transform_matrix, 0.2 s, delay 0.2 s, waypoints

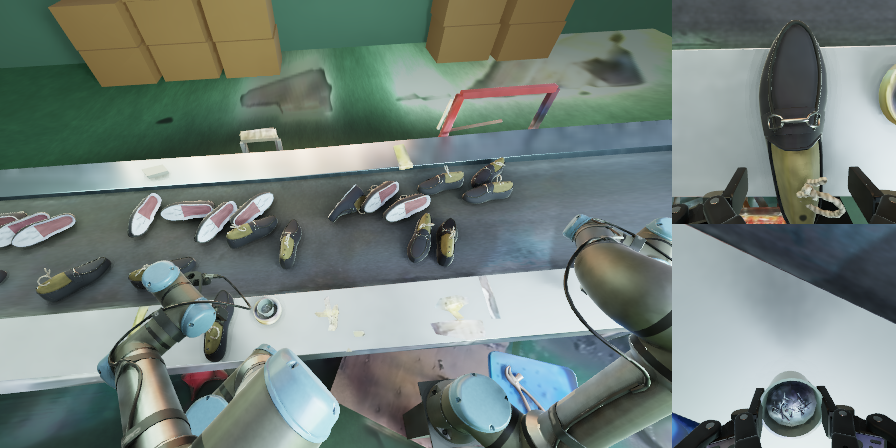R 303 -863 71, 0 0 -100, 45 -89 -1, 49. L 277 405 93, 0 0 -100, 0 -100 0, 87. Camera -69 3 978, 63 -2 -78, -8 -100 -3
right matrix: 0.894 0.449 -0.004 0.303 0.449 -0.894 0.004 -0.863 -0.002 -0.006 -1.000 0.071; gripper: 0.049
left matrix: 1.000 0.003 -0.003 0.277 0.003 -1.000 -0.005 0.405 -0.003 0.005 -1.000 0.093; gripper: 0.087

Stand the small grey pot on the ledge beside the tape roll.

right matrix: 0.893 0.450 0.002 0.304 0.450 -0.893 -0.002 -0.864 0.001 0.003 -1.000 0.100; gripper: 0.009
left matrix: 1.000 -0.005 -0.003 0.276 -0.005 -1.000 -0.007 0.405 -0.003 0.007 -1.000 0.114
